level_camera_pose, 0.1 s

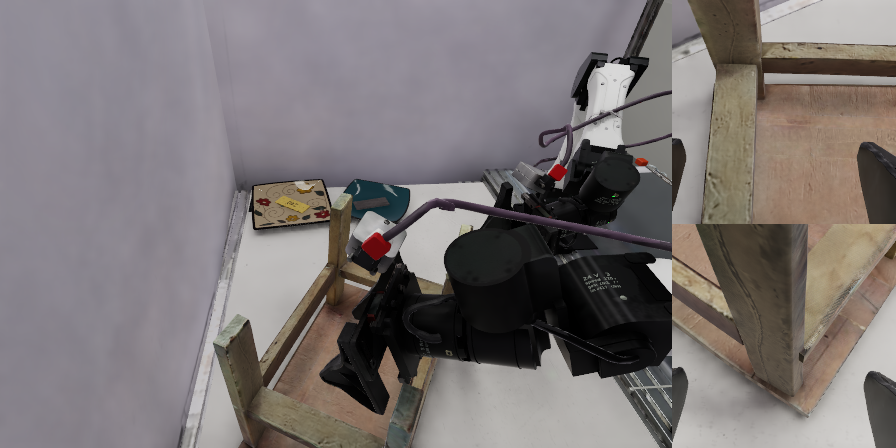R 252 446 484, -96 24 -17, -18 1 98, 85. L 10 373 269, -85 37 38, 40 -4 92, 85. Camera 644, 0 61 79, 100 0 0
R563611371404524483482501598085 L503593317415537538540496592085

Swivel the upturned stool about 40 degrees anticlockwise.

R563608369404522484483500599085 L493590321413532538539499592085
